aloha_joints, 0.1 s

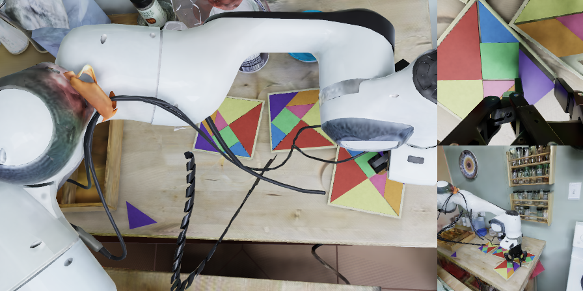R joints 37 62 -78 -131 76 117 55, 372 -331 27, 0 -1 -100, 58 -82 1, 41. Camera 144 -205 856, 28 24 -93, 7 -97 -23
[0.641, 1.075, -1.353, -2.295, 1.331, 2.045, 0.967, 0.47]

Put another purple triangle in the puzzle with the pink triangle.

[0.646, 1.069, -1.356, -2.299, 1.330, 2.041, 0.966, 0.35]
